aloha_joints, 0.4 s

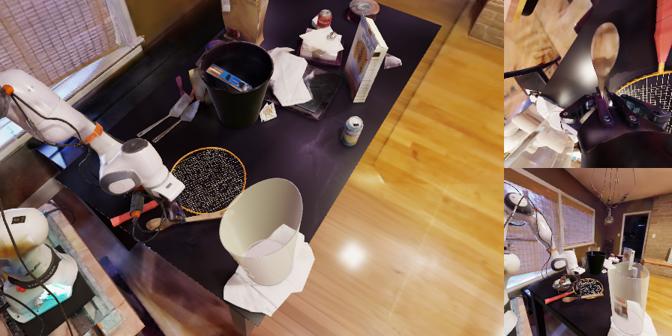R joints 61 29 -61 -154 30 168 9, 406 -133 65, 3 -32 -95, 56 79 -25, 14. Camera 236 -654 1174, 37 38 -85, 72 -69 0
[1.069, 0.510, -1.066, -2.683, 0.519, 2.935, 0.154, 0.16]

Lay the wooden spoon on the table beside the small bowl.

[0.865, 0.471, -0.845, -2.718, 0.581, 3.032, 0.130, 0.00]
